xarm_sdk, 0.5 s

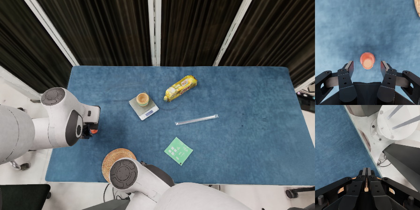R 197 56 53, 0 0 -100, -88 48 0, 1. L 410 283 38, -1 0 -100, -100 0 1, 52. Camera 174 -29 843, 40 1 -92, 0 -100 -1
right.set_servo_cartesian([197.4, 55.6, 52.7, 179.9, 0.0, -118.6])
right.set_gripper_position(15)
left.set_servo_cartesian([409.8, 282.7, 37.8, 179.6, 0.2, -90.2])
left.set_gripper_position(517)

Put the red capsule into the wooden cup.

right.set_servo_cartesian([197.5, 55.6, 52.7, 179.9, 0.0, -118.7])
right.set_gripper_position(0)
left.set_servo_cartesian([411.6, 279.7, 36.5, 179.6, 0.2, -90.3])
left.set_gripper_position(1)
